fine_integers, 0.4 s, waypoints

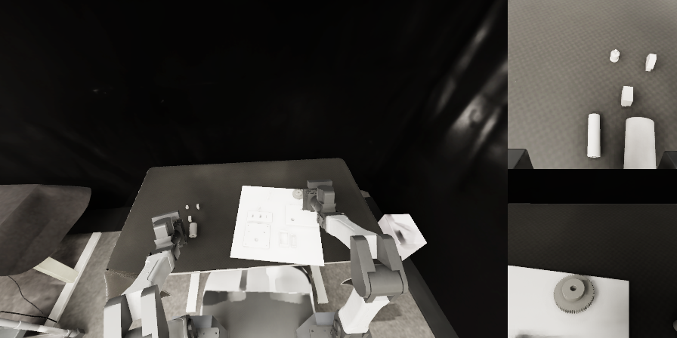R 481 -237 79, 86 2 -50, 3 -100 1, 55. L 334 344 51, 74 21 -64, 27 -96 0, 33. Camera -58 20 865, 70 0 -72, -2 -100 -2
48102,-23688,7920,-27147,-406,-15632,5512,33425,34428,5053,-27180,-3773,-12649,3265

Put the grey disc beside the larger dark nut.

49785,-21767,7332,-26995,-803,-15518,5492,33421,34426,5045,-27180,-3770,-12648,3280
